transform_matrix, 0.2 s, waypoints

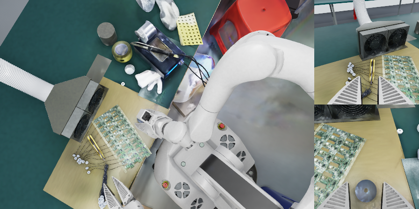R 470 80 32, 51 13 -85, 25 -97 0, 58. L 361 337 146, 85 -8 -52, -9 -100 0, 30. Camera 333 120 1074, 12 -12 -98, -71 -70 0
right matrix: 0.825 0.246 0.509 0.470 0.211 -0.969 0.126 0.080 0.524 0.003 -0.852 0.032; gripper: 0.058
left matrix: 0.522 -0.091 0.848 0.361 -0.048 -0.996 -0.077 0.337 0.852 -0.001 -0.524 0.146; gripper: 0.030

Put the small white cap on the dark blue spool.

right matrix: 0.824 0.246 0.511 0.468 0.209 -0.969 0.129 0.081 0.527 0.001 -0.850 0.030; gripper: 0.060
left matrix: 0.522 -0.090 0.848 0.361 -0.048 -0.996 -0.076 0.336 0.852 -0.001 -0.524 0.146
